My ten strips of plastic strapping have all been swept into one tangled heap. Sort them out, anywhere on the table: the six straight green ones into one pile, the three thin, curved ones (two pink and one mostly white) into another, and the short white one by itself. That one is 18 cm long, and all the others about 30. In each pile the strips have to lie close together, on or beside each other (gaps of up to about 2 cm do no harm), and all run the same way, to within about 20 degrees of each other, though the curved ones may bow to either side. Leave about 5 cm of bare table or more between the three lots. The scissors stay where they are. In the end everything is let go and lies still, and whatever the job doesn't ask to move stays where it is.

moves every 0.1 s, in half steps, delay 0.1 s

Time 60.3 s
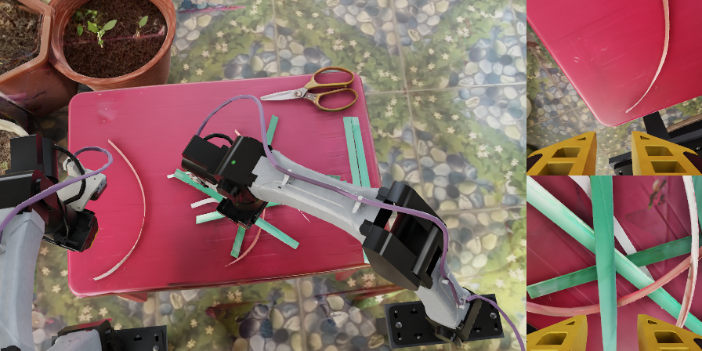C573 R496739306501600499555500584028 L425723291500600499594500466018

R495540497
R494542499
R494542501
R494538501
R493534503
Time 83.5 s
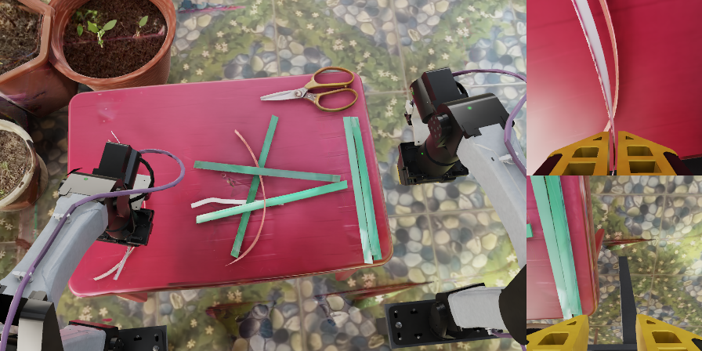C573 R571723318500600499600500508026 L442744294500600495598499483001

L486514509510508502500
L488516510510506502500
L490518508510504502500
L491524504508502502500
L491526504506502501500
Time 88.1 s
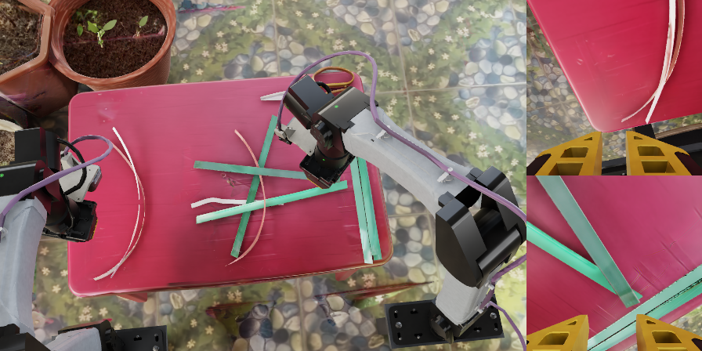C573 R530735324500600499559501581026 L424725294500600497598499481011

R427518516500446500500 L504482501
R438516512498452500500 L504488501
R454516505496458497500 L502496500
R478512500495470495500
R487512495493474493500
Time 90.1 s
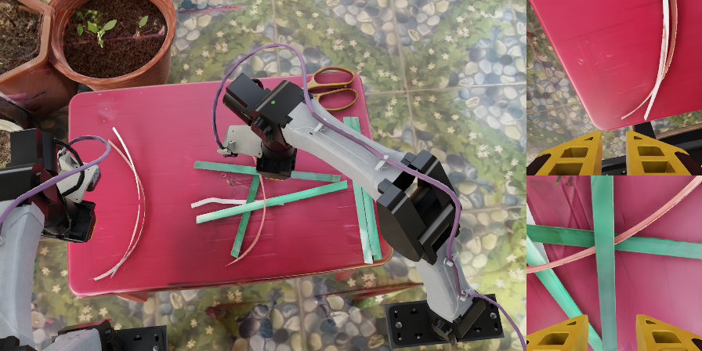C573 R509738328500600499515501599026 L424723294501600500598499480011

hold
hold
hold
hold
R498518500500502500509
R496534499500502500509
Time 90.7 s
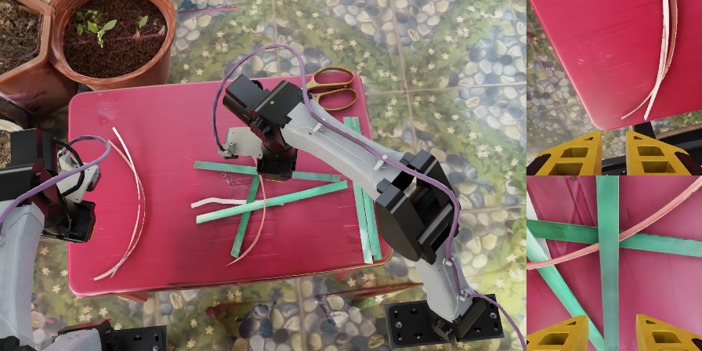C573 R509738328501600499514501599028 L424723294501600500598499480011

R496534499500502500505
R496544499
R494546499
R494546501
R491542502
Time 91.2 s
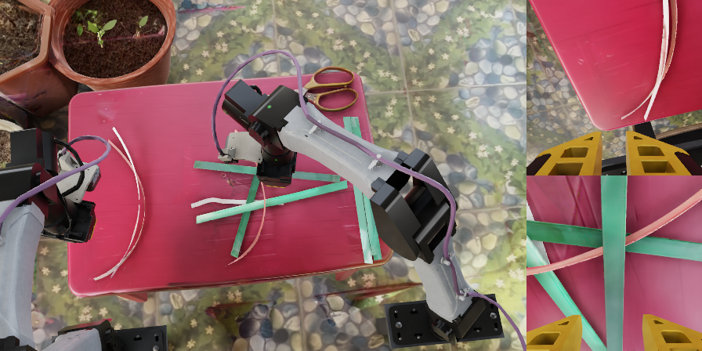C573 R509742327502600497513503599035 L424723294501600500598499480011

R493538505503504505500
R493536507503504505500
R495536505503504505500
R495536505
R495534503
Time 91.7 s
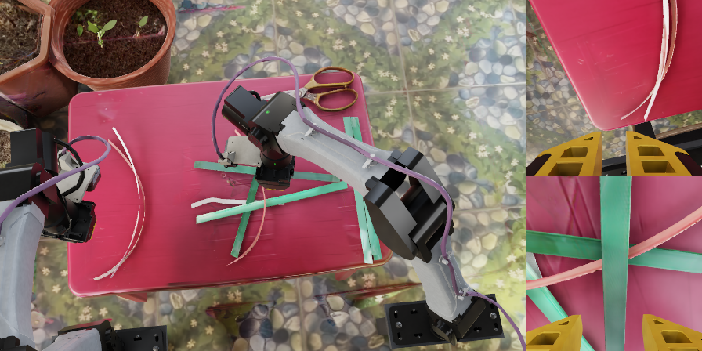C573 R509747326502600498513502599035 L424723294501600500598499480011

R495528505
R495524505
R497520504
R498518502
R500518502
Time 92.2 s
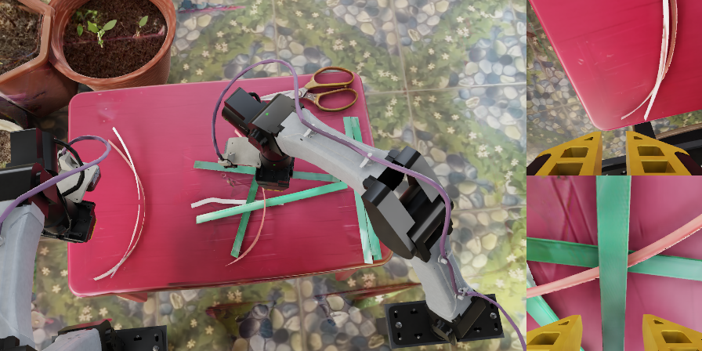C573 R508748327501600498513502599035 L424723294501600500598499480011

R500518502
R498514502
R497508504
R497504504
hold
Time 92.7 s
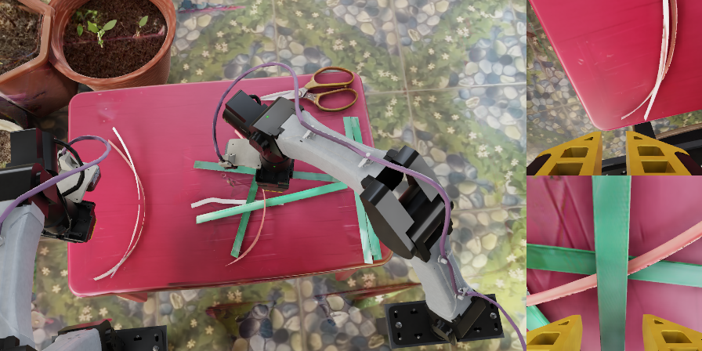C573 R508750327500600499514501599035 L424723294501600500598499480011

hold
hold
hold
R502500498498500498465
R502500498498500498465
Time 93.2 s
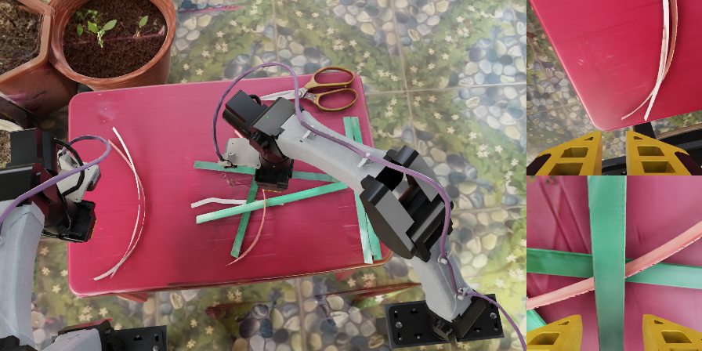C573 R508751327500600499515501599014 L424723294501600500598499480011

R502500498500500498486
R502498500500500500486
R502498500500500500486
R500478500
R498456498
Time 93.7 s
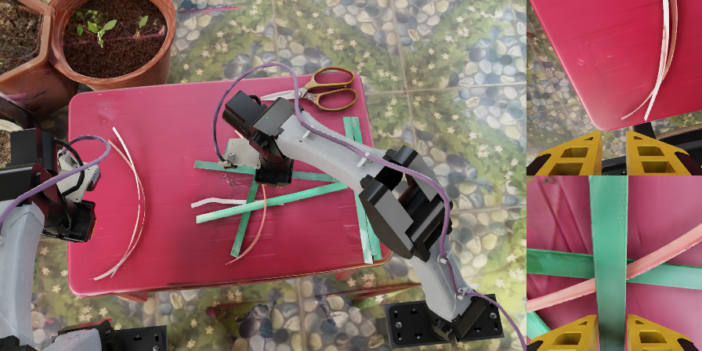C573 R508751327500600499515501599014 L424723294501600500598499480011

R498436500
R498418502
R500432500
R505450495
R508464491
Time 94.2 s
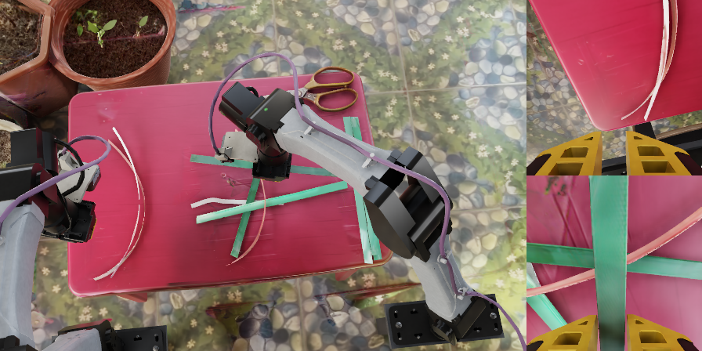C573 R507745328501600499515501599014 L424723294501600500598499480011

R505464495
R500464498
R498466502
R495468503
R498474502
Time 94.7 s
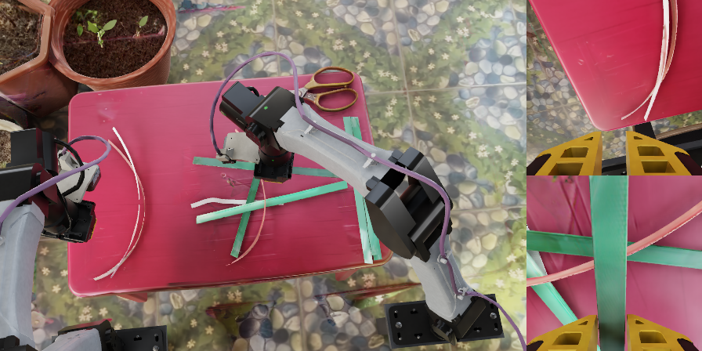C573 R508743327502600497515502599014 L424723294501600500598499480011

R498480502
R498490502
hold
R498504502
R498504500
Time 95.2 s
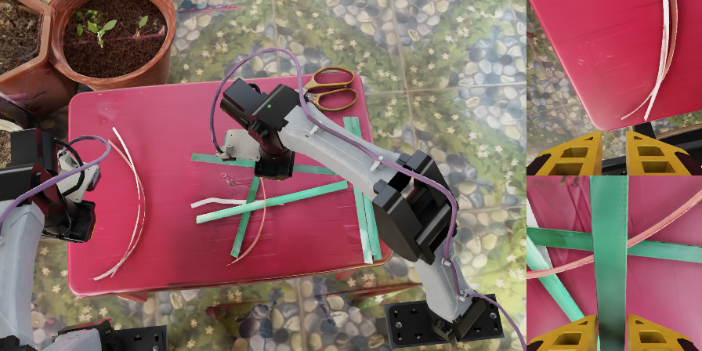C573 R508740327500600499515501599014 L424723294501600500598499480011

R498504500
R498504500
R498504500
R498504502
R498504502
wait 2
R517504497500516500490
R536504493500534502490
R553506488500548502490
R557502489501556504490
R555498501507560507490
R553502503507562507490
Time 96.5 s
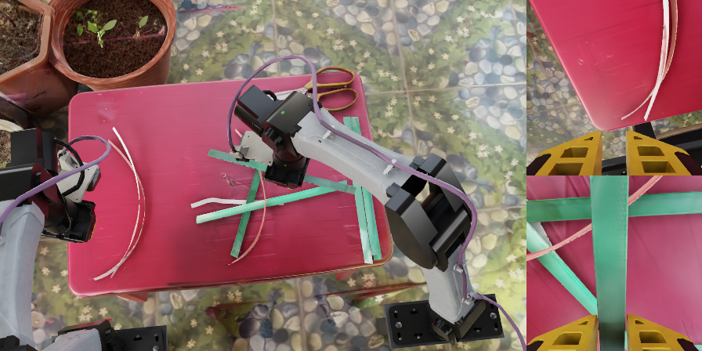C573 R516741324502600497535502594014 L424723294501600500598499480011

R553504501507562507490
R551506500507562507490
R553506499507562507490
R553506499507562507490
R553506499507562507490
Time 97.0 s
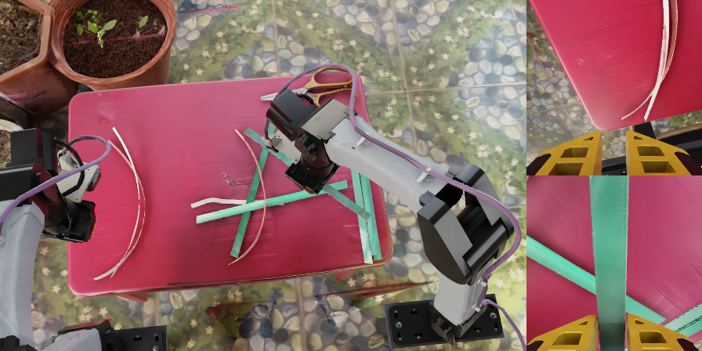C573 R527740321500600499566501575014 L424723294501600500598499480011

R551508498507562507490
R553508499507560506490
R554510497507560506490
R554510497507562506490
R556512497507562504490
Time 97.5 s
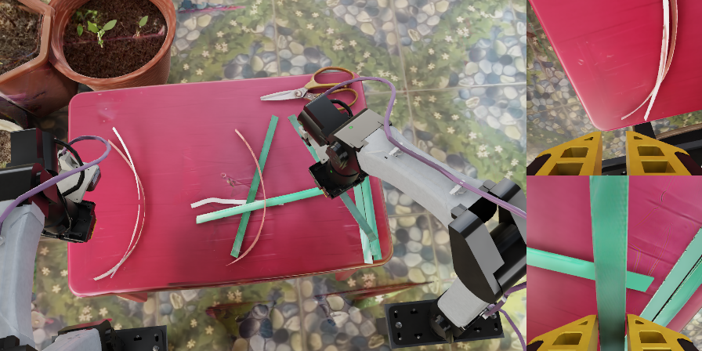C573 R539740319498600502590501543014 L424723294501600500598499480011

R555518499509562504490
R553524499510558502490
R540522504508544500490
R529526508508528500490
R524530511508516500490
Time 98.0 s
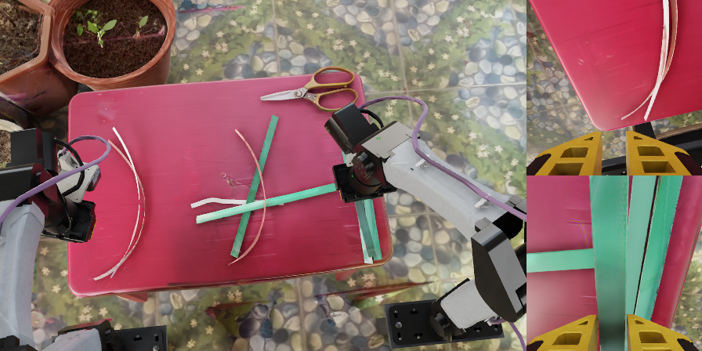C573 R547742317498600503599501514014 L424723294501600500598499480011

R525534507506510499490
R523528507507506497490
R516520509506504499490
R514520511506502499490
R514524509507502497490
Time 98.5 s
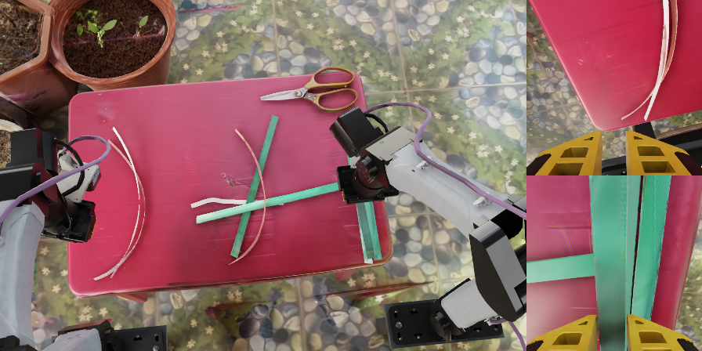C573 R549746317498600504599502511014 L424723294501600500598499480011

R515530505505502497490
R515532505
R513528505
R513524505
R516524503
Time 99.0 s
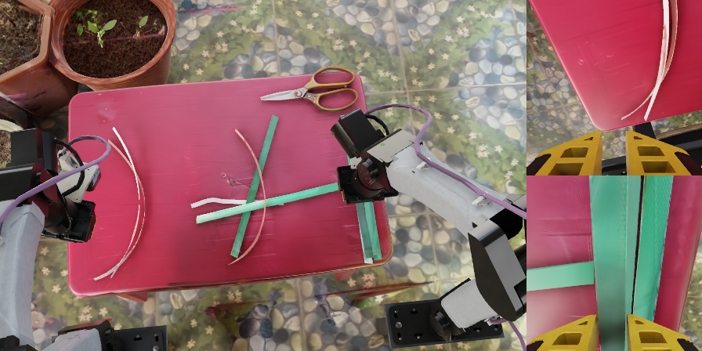C573 R549747317497600506599503511014 L424723294501600500598499480011

R516524501
R516524501
R514520501
R509514504
R506510501
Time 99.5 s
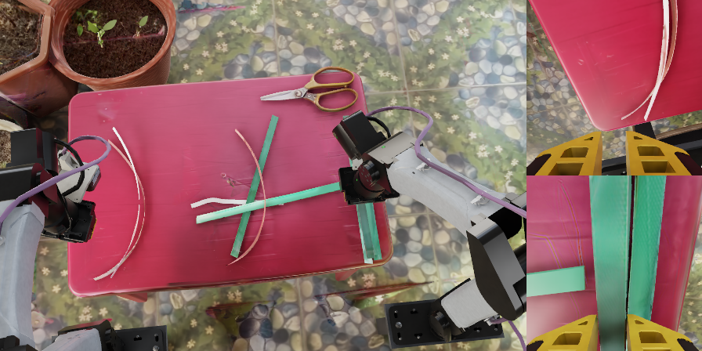C573 R550749318498600506600501510014 L424723294501600500598499480011

R502506500
hold
hold
hold
hold
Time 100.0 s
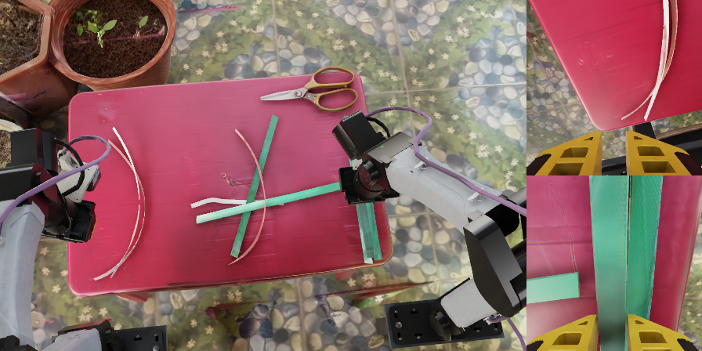C573 R550750318499600507600500510014 L424723294501600500598499480011

R500500498500500500514
R500500498500500500513
R500500498500500500511
hold
hold
hold
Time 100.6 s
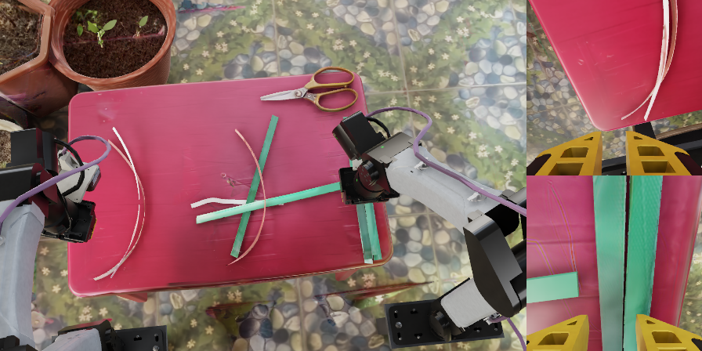C573 R550750318499600506600500510026 L424723294501600500598499480011

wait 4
R500472500 L530506504500500500514
R500448500 L558514508500500500514
R502422502500500502500 L580520510500498500507
R505400505500500502500 L581522514500492500500
R520394504498500502500 L578522518502486500500
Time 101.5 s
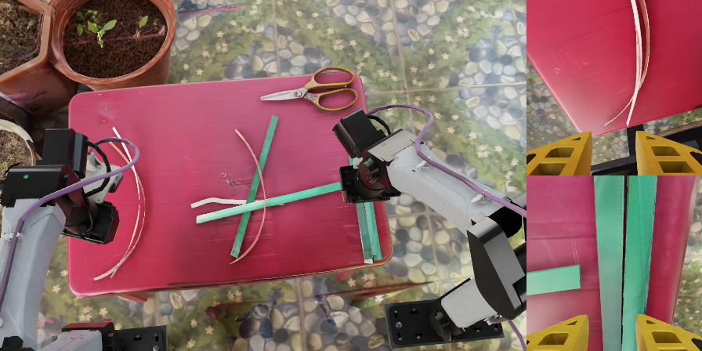C573 R550746318499600506600500509026 L434725294501600498597499474024

R534402495492498498500 L580522518504484501500
R552416486488498498500 L582522519504484501500
R560426484488496498500 L582522519504486501500
R566432485488494500500 L582522521504484501500
R566434487489492502500 L581518525506486499500
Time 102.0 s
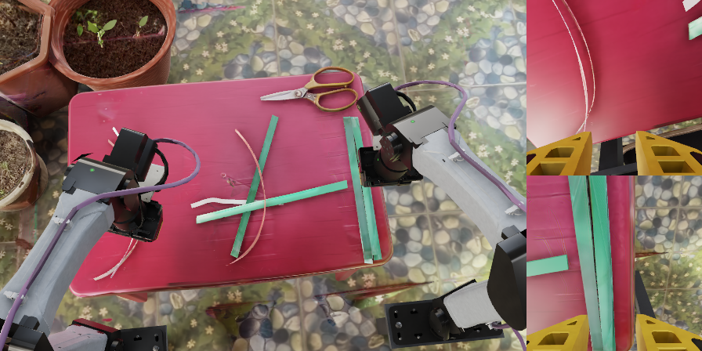C573 R558733321501600505600499506026 L451731296500600496597500474024

R566436489491492502500 L584514529509486498500
R564438488491490504500 L587508534511486498500
R538448485493490505500 L592506537511486496500
R513460484495490505500 L594506538511488496500
R495468483497490505500 L593508535509488496500
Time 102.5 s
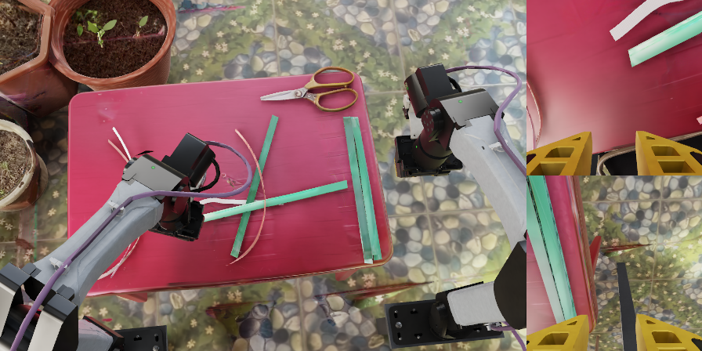C573 R572727322503600500600497506026 L469737297498600495597501476024

R491470486499492506500 L595506534509488496500
R490470488501494506500 L596504532509488496500
R490470490501496506500 L598502530509490496500
R491474492501496506500 L569498524507490495500
R491484492499498506500 L561496523507490495500
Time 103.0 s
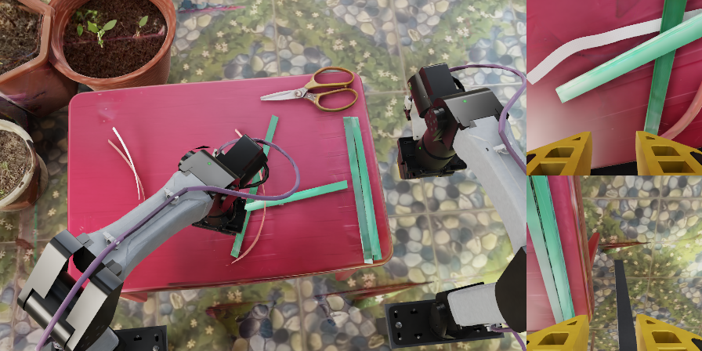C573 R572724321502600501600498508026 L486740301498600497597501476024

R493494493 L557494520505490497500
R495500495 L563492521505492497500
L548494514504494499500
L535494507502494498500
L529492508502494500500
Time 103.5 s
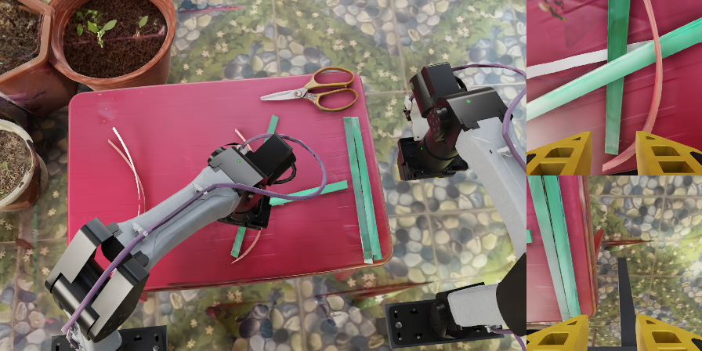C573 R571723320500600499600500509026 L494741303500600499598500478024

L533492511
L531492508
L524494503
L520494502
L518494502
